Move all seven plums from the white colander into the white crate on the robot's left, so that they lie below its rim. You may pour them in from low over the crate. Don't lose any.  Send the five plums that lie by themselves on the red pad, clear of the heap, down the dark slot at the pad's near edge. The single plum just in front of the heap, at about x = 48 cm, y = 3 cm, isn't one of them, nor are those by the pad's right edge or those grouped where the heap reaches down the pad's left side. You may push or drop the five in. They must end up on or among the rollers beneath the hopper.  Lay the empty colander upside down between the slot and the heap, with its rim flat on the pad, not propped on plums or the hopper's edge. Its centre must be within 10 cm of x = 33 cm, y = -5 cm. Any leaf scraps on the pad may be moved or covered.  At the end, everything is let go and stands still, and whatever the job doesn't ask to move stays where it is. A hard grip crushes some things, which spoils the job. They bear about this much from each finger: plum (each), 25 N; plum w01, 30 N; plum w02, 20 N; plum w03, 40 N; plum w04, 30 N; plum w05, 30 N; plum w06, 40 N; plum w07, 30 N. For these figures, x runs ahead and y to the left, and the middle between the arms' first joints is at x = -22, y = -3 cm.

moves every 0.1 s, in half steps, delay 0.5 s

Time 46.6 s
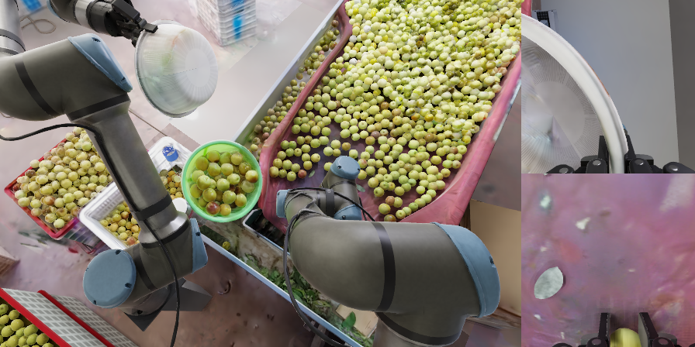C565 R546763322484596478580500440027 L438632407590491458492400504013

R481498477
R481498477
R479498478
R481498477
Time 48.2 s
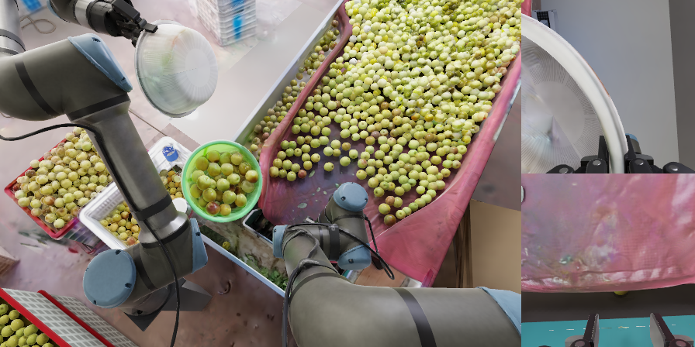C565 R550744299492599488580499440046 L438632407590491458492400504013

R559420445512500490512
R560420444512500493507
R560420444512500493512
R560418444512500493506
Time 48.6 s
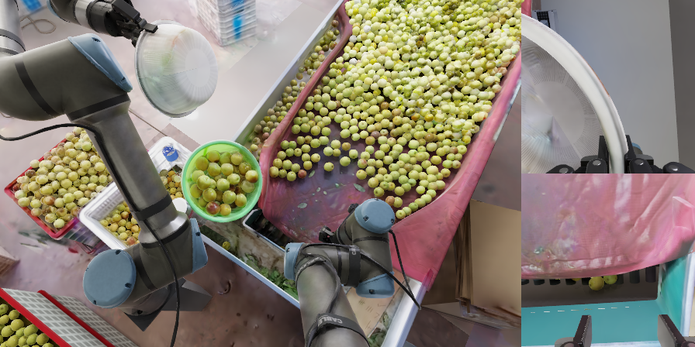C565 R560730289497600496580500440058 L438632407590491458492400504013

R559420445512500490512
R559420443512502490506
R559420443512502490512
R559418443511502491507
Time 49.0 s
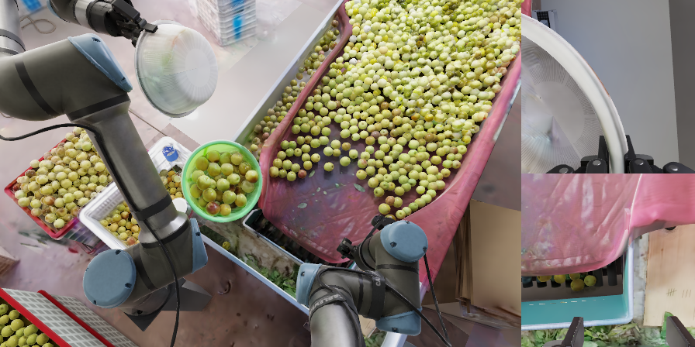C565 R571715279502600503580500439070 L438632407590491458492400504013

R554426449511500491506
R549432456509500492500
R529460476506500495500
R512480490
